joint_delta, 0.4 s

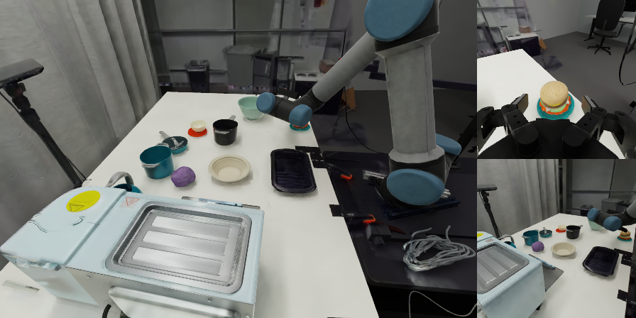R joints -223 -64 120 -147 -152 89, 317 -408 99, -59 -66 -47, -74 67 0, 85. Camera 575 564 564, 1 -80 -60, -100 -1 0

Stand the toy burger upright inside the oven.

R472539511398502440500
